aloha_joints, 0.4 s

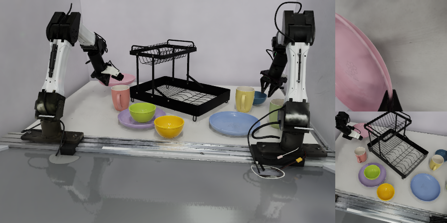R joints -6 122 95 -56 -13 42, 439 -406 73, 15 20 -97, 70 67 25, 35. L joints -2 124 94 -35 6 101, 513 366 70, 42 -12 -90, -87 23 -44, 4. Camera -853 -112 498, 92 11 -38, 12 -99 0
[-0.031, 2.167, 1.639, -0.604, 0.109, 1.762, 0.04, -0.107, 2.122, 1.665, -0.976, -0.222, 0.726, 0.37]

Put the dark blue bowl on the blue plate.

[-0.031, 2.167, 1.639, -0.604, 0.109, 1.762, 0.00, -0.107, 2.122, 1.666, -0.951, -0.218, 0.717, 0.37]
